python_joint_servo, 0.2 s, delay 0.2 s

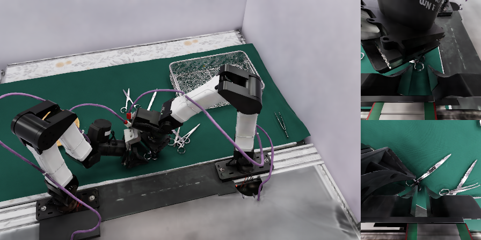R joints 69 95 51 -24 12 30, 136 -10 17, 34 25 -90, 60 -80 0, 21. L joints -45 93 9 54 45 21, 124 29 18, -5 -94 -35, -100 5 0, 46. Camera -510 49 1008, 60 -14 -78, -23 -97 0
right.servo_j([1.205, 1.659, 0.884, -0.415, 0.218, 0.516])
right.gripper.move(0.021)
left.servo_j([-0.781, 1.617, 0.159, 0.939, 0.780, 0.374])
left.gripper.move(0.046)

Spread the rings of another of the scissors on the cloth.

right.servo_j([1.205, 1.660, 0.869, -0.411, 0.214, 0.513])
right.gripper.move(0.000)
left.servo_j([-0.780, 1.620, 0.160, 0.918, 0.768, 0.381])
left.gripper.move(0.001)
